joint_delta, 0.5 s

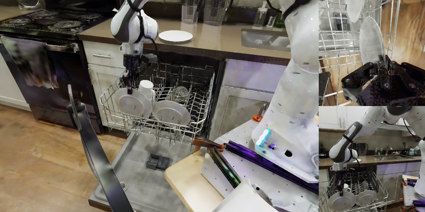R joints 15 40 4 -106 21 137 -37, 553 245 -108, -21 24 -95, -60 73 32, 6. Camera -160 548 387, 67 -43 -61, -54 -84 0

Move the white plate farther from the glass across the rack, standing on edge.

R526548494514481556510494
